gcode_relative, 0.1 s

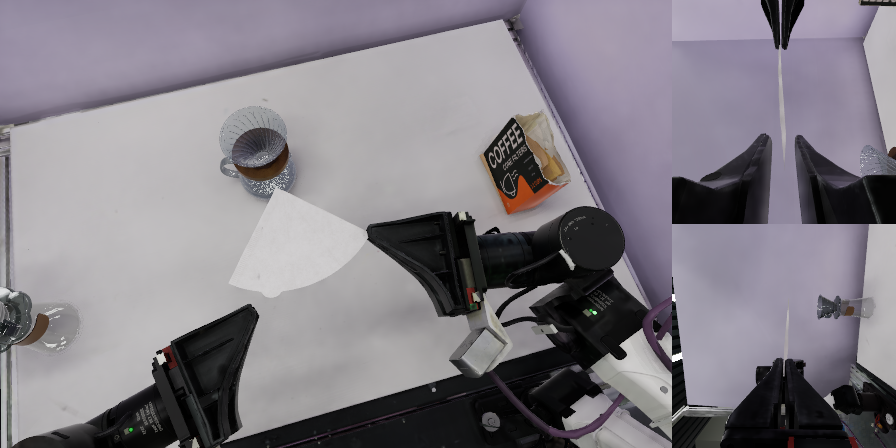R 254 -79 345, 15 99 3, 2 3 -100, 1. L 204 71 340, 25 -97 2, 2 -2 -100, 16. Camera 138 -3 781, 31 -8 -95, -25 -97 0

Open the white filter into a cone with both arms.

T1 G91 G1 X0.0 Y0.0 Z0.0 A0.0 B0.0 C0.0 S0.2
T2 G91 G1 X-0.6 Y-0.5 Z0.9 A-0.2 B-0.2 C0.3 S15.0
